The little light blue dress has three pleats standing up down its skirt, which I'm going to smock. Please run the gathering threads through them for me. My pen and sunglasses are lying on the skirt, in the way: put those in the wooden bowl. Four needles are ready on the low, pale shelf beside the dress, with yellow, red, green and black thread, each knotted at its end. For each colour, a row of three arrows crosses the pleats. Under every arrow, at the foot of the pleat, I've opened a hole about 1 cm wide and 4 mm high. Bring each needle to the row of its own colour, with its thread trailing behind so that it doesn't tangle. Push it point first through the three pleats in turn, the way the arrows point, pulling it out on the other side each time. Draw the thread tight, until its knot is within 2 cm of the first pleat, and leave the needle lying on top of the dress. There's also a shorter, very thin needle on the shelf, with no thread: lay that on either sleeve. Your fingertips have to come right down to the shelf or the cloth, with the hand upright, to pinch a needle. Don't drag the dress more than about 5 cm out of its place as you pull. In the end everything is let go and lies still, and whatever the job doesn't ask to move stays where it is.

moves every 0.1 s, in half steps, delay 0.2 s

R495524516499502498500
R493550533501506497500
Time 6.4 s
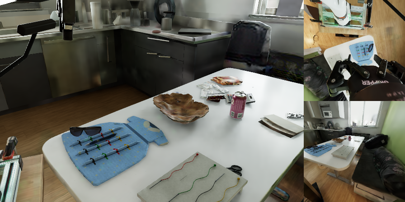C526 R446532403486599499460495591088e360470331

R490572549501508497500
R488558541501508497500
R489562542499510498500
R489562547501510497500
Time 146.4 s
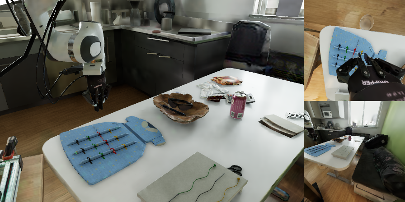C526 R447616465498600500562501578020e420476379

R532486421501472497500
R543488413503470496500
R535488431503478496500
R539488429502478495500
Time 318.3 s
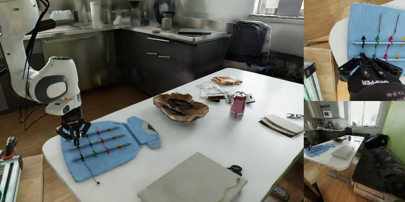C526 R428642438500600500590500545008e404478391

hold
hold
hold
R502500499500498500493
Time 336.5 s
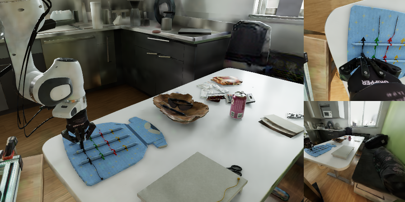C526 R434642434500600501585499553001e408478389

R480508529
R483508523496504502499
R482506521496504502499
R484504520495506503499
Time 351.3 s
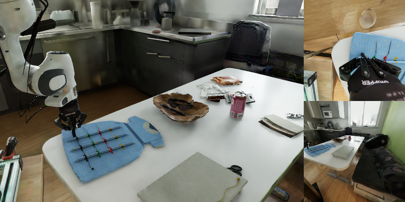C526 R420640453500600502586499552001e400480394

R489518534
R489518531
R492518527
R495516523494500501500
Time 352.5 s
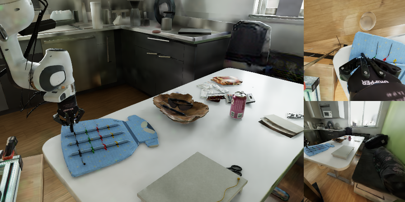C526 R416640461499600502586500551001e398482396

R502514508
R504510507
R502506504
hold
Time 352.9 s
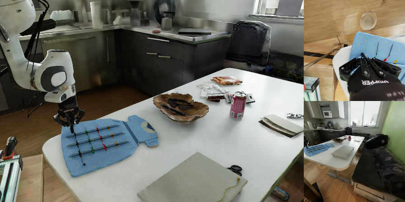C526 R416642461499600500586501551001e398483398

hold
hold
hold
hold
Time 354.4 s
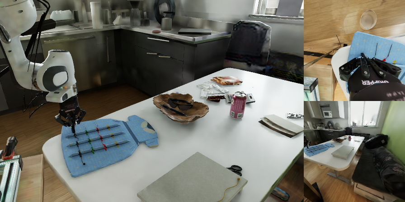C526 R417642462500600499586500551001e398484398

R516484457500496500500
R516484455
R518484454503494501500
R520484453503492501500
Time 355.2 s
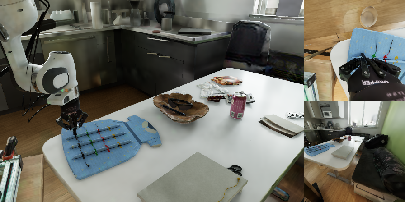C526 R421642455501600498585500552001e399482396

R515484453504494503500
R515484456504494503500
R511484462504494503500
R510484465504494503500
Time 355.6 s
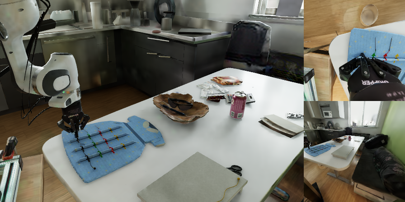C526 R424642450501600498585500553001e401481395

R510484467504494503500
R509486470504496503500
R507486476
R503488480
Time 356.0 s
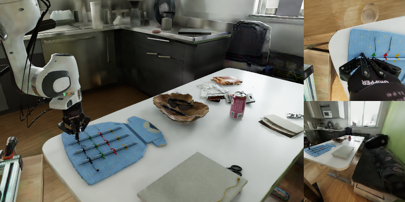C526 R426642447500600498584501554001e402480393

R501490486
R500494487
R499498489
R499500489
R499500489
R499500489
R499500489
R499500489
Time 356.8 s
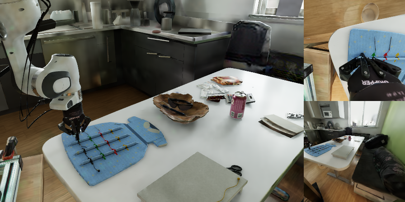C526 R426642446500600498584501554001e403480393

R499500489
R499500489
R499500489
R499500489
R495502496
R494502501
R490502507
R486504512
R483504519
R478504523
R476504527
R477504529
R481504524
R480504522
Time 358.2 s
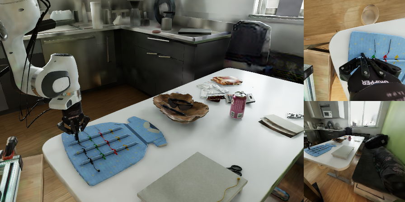C526 R425642448500600499583500555001e402480394

R482504521
R482504521
R483504519
R487504514
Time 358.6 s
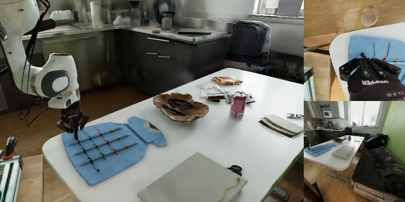C526 R423642450500600500583500555001e401481394

R487504509
R490504507
R490504507
R490504507
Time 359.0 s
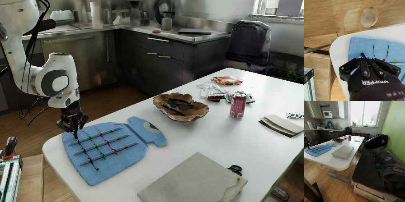C526 R423642451500600500583500555001e401481395

R489504506
R489504506
R489504506
R487504509
R484504513
R479504520
R477504524
R476504527
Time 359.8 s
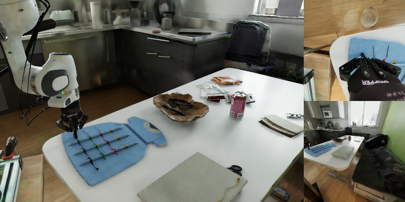C526 R422642452500600500583500555001e401481395

R475504530
R477504529
R479504528
R482504521
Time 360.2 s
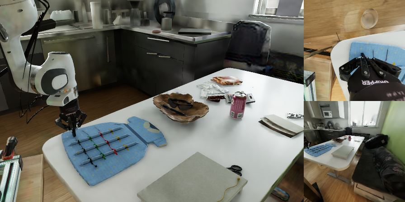C526 R420642455500600500583500555001e400482396

R485502519
R485502519
R488502516
R488500516
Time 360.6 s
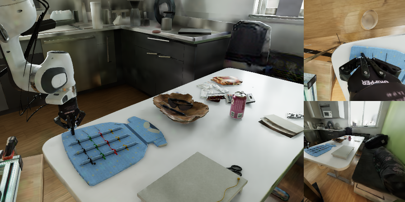C526 R417642458500600500583500555001e399483397

R490500515
R492500511
R495500507
R496500505
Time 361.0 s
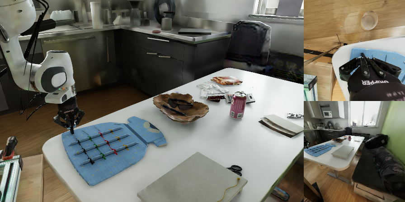C526 R416642460500600500583500555001e398483397

R497500504
R497500504
hold
hold
hold
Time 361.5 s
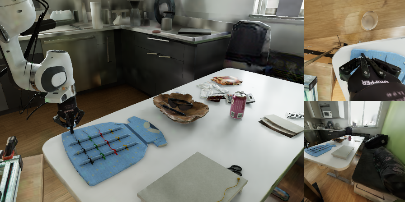C526 R416642461500600500583501555001e398483398

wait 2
R500500500500502500514
R500498500
R500496500500502500506
R504494498
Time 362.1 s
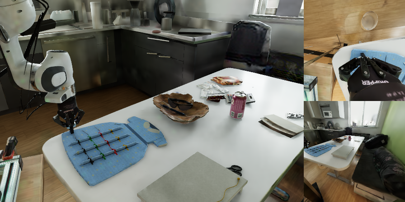C526 R415642461500600500583501555008e398483398

R505482497
R504468498500500500505
R504452498500500500511
R503438496500500500510
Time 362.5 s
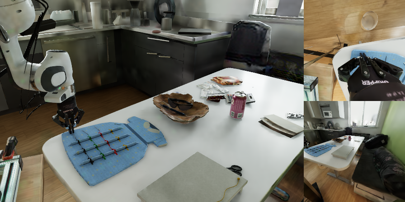C526 R415642461500600499584501555009e397483398

R517400481502486499505
R531368465502472499500
R553352439502460499500
R543380438503468501500
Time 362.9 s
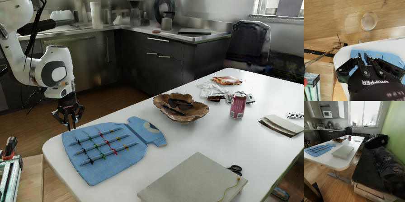C526 R416636462500600499583501556020e397480394

R553386421503466501500
R558416414501464502500
R566436407500462500500
R572448406502464499500
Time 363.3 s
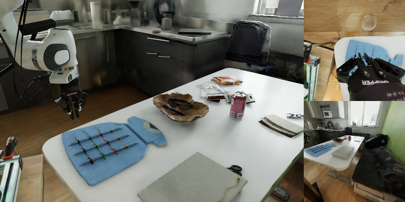C526 R424621457500600499574501568020e399472381

R550462425502472499500
R548472426502472499500
R550478425502468499500
R560482417502466499500
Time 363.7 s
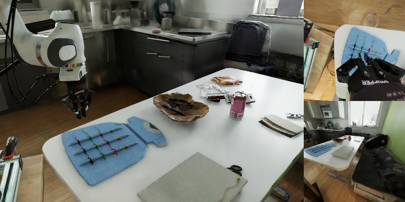C526 R434616448500600499564501577020e401468372

R550482432502472499500
R553482430504472498500
R555482429504470500500
R563484423504466500500
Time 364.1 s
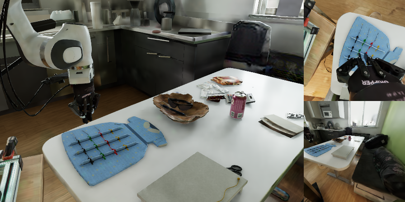C526 R442615439499600498555502584020e403467368

R548484437506472499500
R550484437505472497500
R549484435505470497500
R558486427505466497500
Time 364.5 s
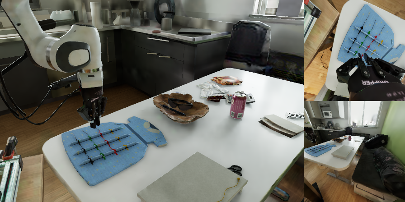C526 R451615431499600497545503589020e405466366

R546486438505472497500
R550486437506472499500
R551486436506470499500
R559486429506466499500
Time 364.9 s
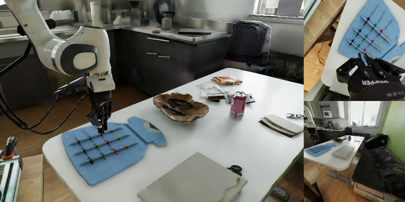C526 R459616423499600497534503594020e407466364

R544488442508474498500
R544488442508474498500
R545490441506472499500
R555492434506468499500
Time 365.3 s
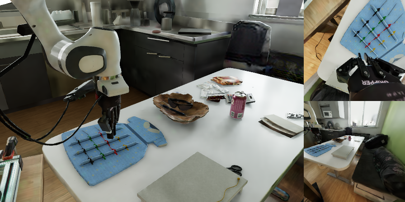C526 R468615414499600497522503597020e409466362

R542492448506474499500
R548494446506474499500
R555494447506472499500
R567496439505470497500
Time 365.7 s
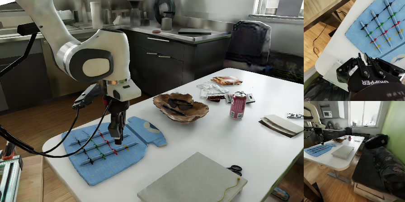C526 R476615406499600497511503599020e410466360

R555498450504476498500
R557500446503474496500
R561502444502472499500
R569502438502468499500
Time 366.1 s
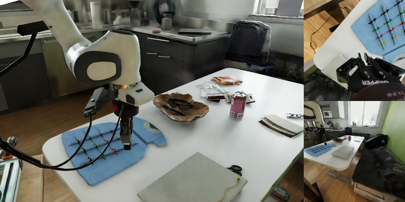C526 R484615398499600499499501600020e412467360

R555502447502476499500
R556502444502476499500
R558502443500472500500
R567500434500468500500
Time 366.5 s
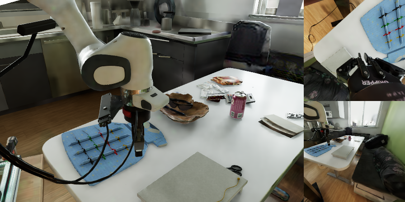C526 R492615391500600499488501599020e415468362

R553500446500476500500
R555500443501476502500
R557500442501472502500
R567500434501470502500
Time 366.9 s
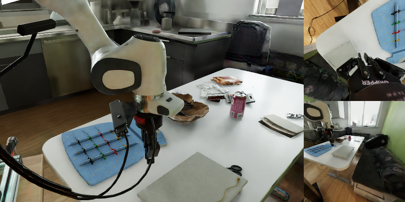C526 R501615383501600499476501597020e419470363

R554500448501476502500
R555502447503476501500
R557504446503472501500
R565504440503470501500
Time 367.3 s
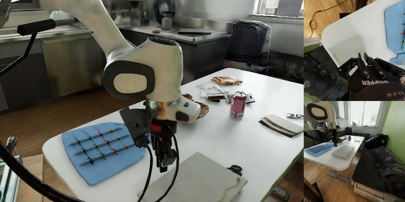C526 R510615375500600499465501594020e424472365

R552502449501476502500
R555502447501476502500
R560502447503472501500
R564502442503470501500
